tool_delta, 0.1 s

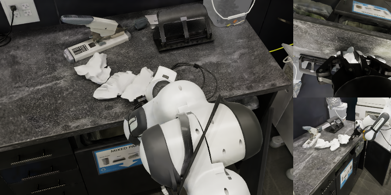R 23 978 786, -7 79 61, -92 18 -34, 45. Camera 1036, 0 79 62, 100 0 0

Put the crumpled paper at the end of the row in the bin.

R501500496500500500460
